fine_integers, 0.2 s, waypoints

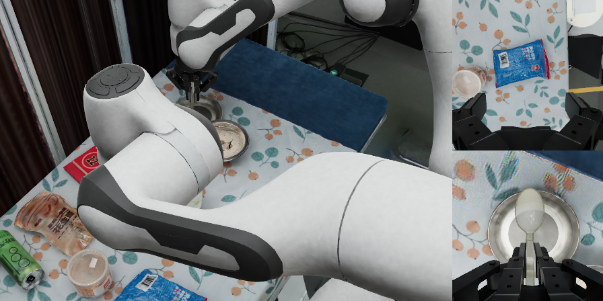R 637 -182 79, 0 0 -100, -85 -53 0, 8. L 321 254 296, -3 0 -100, -100 1 3, 85. Camera -57 523 1045, 41 -49 -77, -77 -64 1
63696,-18223,7933,-27462,15194,19,822,32110,25425,29585,21963,-22160,-303,8491

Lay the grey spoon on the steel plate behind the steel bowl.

63300,-18171,6377,-27204,15188,758,32,32111,25425,29586,21964,-22160,-303,8489
